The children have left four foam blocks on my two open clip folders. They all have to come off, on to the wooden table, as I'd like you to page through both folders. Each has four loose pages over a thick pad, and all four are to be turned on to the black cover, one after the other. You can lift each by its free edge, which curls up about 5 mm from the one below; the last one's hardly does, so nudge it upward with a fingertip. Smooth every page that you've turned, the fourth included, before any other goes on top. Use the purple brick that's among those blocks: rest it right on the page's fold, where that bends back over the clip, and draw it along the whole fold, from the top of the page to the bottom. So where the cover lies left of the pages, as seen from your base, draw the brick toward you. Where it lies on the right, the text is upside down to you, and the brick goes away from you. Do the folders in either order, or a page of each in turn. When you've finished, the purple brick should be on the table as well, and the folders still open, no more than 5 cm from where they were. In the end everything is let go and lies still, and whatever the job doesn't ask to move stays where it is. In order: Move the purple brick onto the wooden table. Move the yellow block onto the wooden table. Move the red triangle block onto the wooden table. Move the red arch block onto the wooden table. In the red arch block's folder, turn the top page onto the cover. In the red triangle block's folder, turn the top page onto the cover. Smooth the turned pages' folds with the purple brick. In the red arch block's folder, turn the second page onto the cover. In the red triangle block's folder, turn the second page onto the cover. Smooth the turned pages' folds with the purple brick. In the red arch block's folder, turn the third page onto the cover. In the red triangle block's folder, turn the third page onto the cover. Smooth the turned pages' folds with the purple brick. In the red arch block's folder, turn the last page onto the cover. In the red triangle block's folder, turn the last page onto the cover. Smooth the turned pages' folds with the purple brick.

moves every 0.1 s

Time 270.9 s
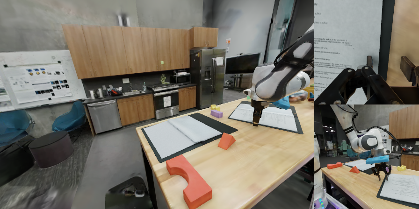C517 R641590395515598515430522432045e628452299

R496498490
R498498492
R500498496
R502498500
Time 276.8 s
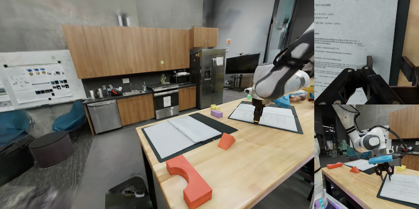C517 R645589399515597516430523432045e629453301

R508498505
R507500504
R504502502
R503502501
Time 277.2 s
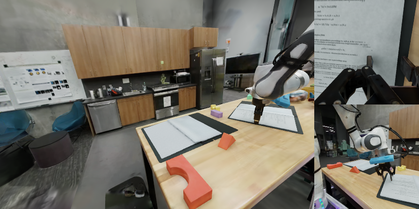C517 R647589400516597516429523433045e629453302

R502502500
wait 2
R501501500
hold
R501502500
R501502500
R501503500
R501504500
R501505500
R501505499
R500506499
R499506498
R498506497
R497506495
R495506494
R495506494
R495506494
R495506494
R495506494
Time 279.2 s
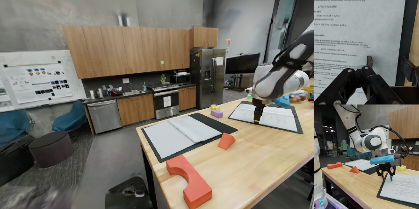C517 R647590400516597516430523433045e629453303

R495506494
R495506494
R495506494
R496506494
R495506494
R495506494
R495506494
R495506494
R495506494
R497504496
R498502498
R499500498
R500498499
R500498500
R501498500
R502499501
R502499502
R503499502
R503499503
R504499503
R504499504
R504499503
R504499503
R504499503
R504499502
